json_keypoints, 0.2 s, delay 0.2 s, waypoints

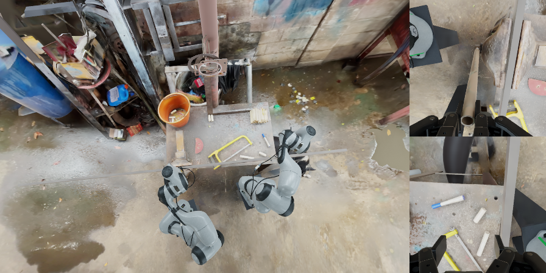R 211 -616 291, 8 19 -98, -97 25 -3, 70. L 227 161 356, -3 -11 -99, 98 -19 -1, 18. Camera 4 -6 1889, 29 -5 -96, -34 -94 -6
{"right": {"points": [201.9, -638.2, 408.1, 254.4, -627.1, 291.8, 167.5, -604.6, 289.4]}, "left": {"points": [231.0, 174.5, 475.3, 246.0, 157.5, 356.0, 208.6, 164.6, 356.3]}}

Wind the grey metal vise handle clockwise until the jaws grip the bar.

{"right": {"points": [202.3, -637.6, 408.2, 254.3, -627.0, 291.6, 167.6, -604.5, 289.4]}, "left": {"points": [208.1, 100.6, 450.6, 217.4, 86.3, 331.4, 197.6, 90.8, 331.1]}}
